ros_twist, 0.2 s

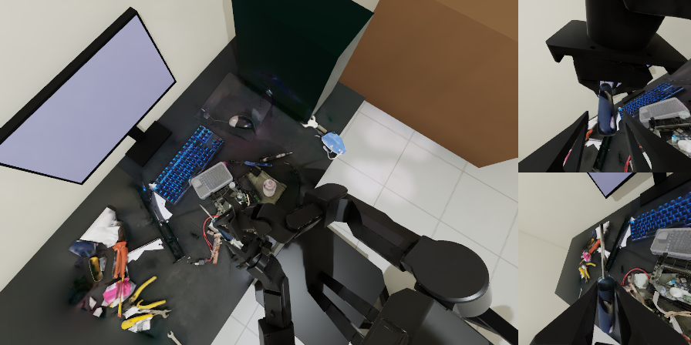R 484 39 255, 63 59 -50, 18 -74 -65, 25. L 433 51 227, 97 -3 26, 13 -81 -57, 50. Camera 381 -26 961, 15 -19 -97, -78 -63 0

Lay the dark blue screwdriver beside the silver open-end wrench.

right_twist: {linear: {x: 0.000, y: 0.000, z: 0.000}, angular: {x: 0.00, y: 0.00, z: 0.00}}
right_gripper: {position: 0.000}
left_twist: {linear: {x: -0.004, y: -0.002, z: 0.001}, angular: {x: 0.00, y: 0.00, z: 0.00}}
left_gripper: {position: 0.050}
